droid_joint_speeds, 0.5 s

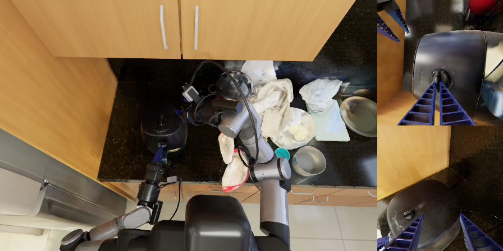R joints -88 -29 19 -83 -65 79 -87, 534 89 345, 49 72 -49, 83 -56 0, 60. L joints 1 59 -41 -141 -76 50 71, 396 173 196, 95 -26 18, 15 -13 -98, 9. Camera 57 36 1122, 44 2 -90, 3 -100 -1

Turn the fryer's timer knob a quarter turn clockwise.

[0.00, 0.00, 0.00, 0.00, 0.00, 0.00, 0.00, 0.42, -0.03, 0.01, -0.03, 0.01, -0.02, 0.03, 0.28, 0.75]
